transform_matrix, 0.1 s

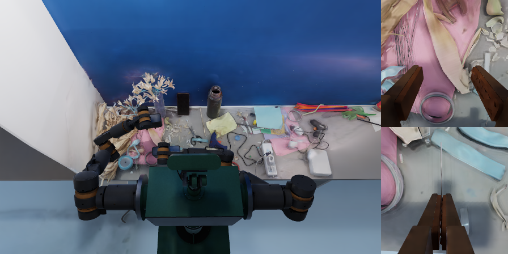R 303 139 65, 21 1 -98, 5 -100 0, 0. L 445 240 135, 20 4 -98, 16 -99 -1, 39. Camera -186 5 1266, 49 1 -87, 0 -100 -1
right matrix: 0.976 0.052 0.213 0.303 0.051 -0.999 0.013 0.139 0.213 -0.002 -0.977 0.065; gripper: 0.000
left matrix: 0.967 0.156 0.200 0.445 0.151 -0.988 0.037 0.240 0.203 -0.006 -0.979 0.135; gripper: 0.039

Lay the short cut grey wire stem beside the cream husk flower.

right matrix: 0.973 0.095 0.212 0.334 0.089 -0.995 0.039 0.116 0.215 -0.019 -0.977 0.081
left matrix: 0.968 0.155 0.199 0.445 0.151 -0.988 0.037 0.240 0.203 -0.006 -0.979 0.135; gripper: 0.040
